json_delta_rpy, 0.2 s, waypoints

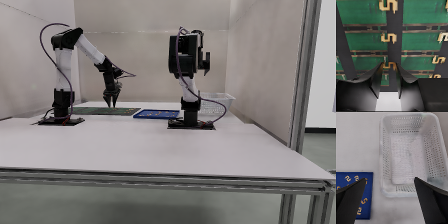R 233 -332 236, 90 -7 -43, -8 -100 0, 94. L 305 170 43, 41 0 -91, -2 -100 -1, 27. Camera -890 -273 226, 98 8 -18, 8 -100 0

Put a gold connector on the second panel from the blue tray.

{"right": {"position": {"x": 0.0, "y": -0.1, "z": 0.1}, "rotation": {"roll": 0.0, "pitch": -0.1, "yaw": 0.0}, "grip": 0.99}, "left": {"position": {"x": -0.1, "y": 0.3, "z": -5.5}, "rotation": {"roll": 0.2, "pitch": 0.3, "yaw": 0.1}, "grip": 0.21}}
